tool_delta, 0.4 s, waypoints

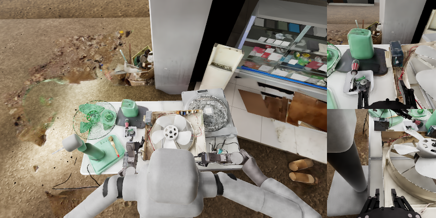R 221 1035 163, -78 62 6, 3 -6 100, 26. L -180 1052 311, 5 33 94, 100 -6 -3, 65. Camera 1195, 0 89 46, 100 0 0

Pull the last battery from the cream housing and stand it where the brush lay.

R501500500500500500501 L525519545502497503504
